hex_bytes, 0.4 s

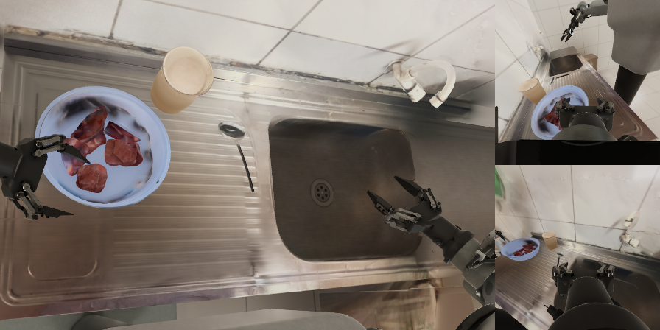R 653 646 214, -37 59 72, 89 -1 46, 89. L 70 745 166, 82 57 -7, -18 13 -98, 89. Camera 1020, 44 85 28, 89 -46 0

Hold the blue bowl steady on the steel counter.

80080080080080080000081182182D7D780A828000
